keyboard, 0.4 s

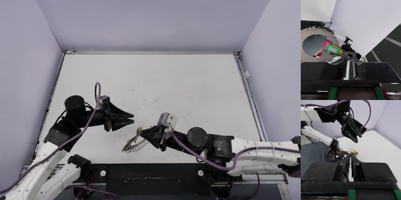R -21 645 253, -93 6 36, 36 0 93, 2. L -72 618 302, 95 18 25, 1 -84 55, 15. Camera 946, 0 86 52, 100 0 0

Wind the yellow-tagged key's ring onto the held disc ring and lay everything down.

R> a5 f2 w5 k2 e5 x2 L> a3 f3 w9 k6 e3 j3 x1
